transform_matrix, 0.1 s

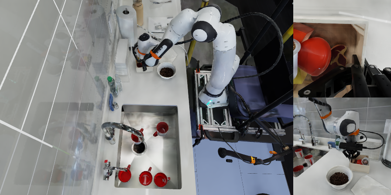R 493 -200 35, 0 0 -100, -18 98 0, 5. Camera 419 673 1262, 3 -45 -89, -100 -7 0
matrix: -0.983 -0.182 0.001 0.493 -0.182 0.983 0.004 -0.200 -0.002 0.004 -1.000 0.035; gripper: 0.005

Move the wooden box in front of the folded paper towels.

matrix: -0.983 -0.181 0.001 0.493 -0.181 0.983 0.007 -0.197 -0.002 0.007 -1.000 0.034; gripper: 0.003
